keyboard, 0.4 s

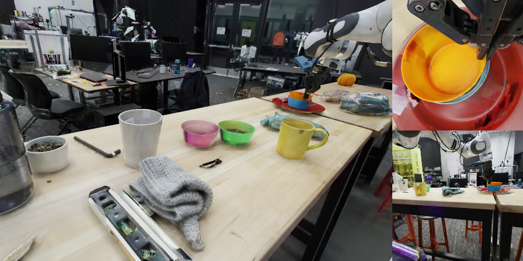R 567 209 1035, -1 96 27, -5 27 -96, 5. Camera 295, 3 39 92, 100 -8 0

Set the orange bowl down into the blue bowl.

> r1 x5
